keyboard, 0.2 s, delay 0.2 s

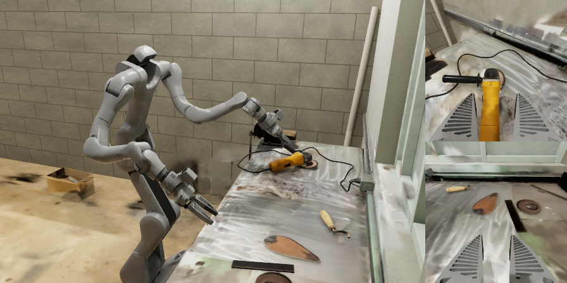R -3 782 1280, 76 61 -20, -27 1 -96, 57. L 427 734 1993, 66 70 27, 37 0 -93, 84. Camera 911, 0 34 94, 100 0 0

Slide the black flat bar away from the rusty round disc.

R> d5 f6 s17 L> z2
